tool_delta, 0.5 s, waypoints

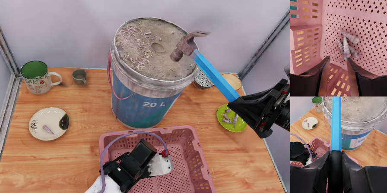R 284 399 292, -68 24 69, 72 5 69, 21. L 83 772 253, 36 81 47, 30 38 -87, 33. Camera 867, 13 81 57, 99 -16 0

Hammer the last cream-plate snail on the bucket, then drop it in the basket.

R500500500500500500479 L462436420513480442501
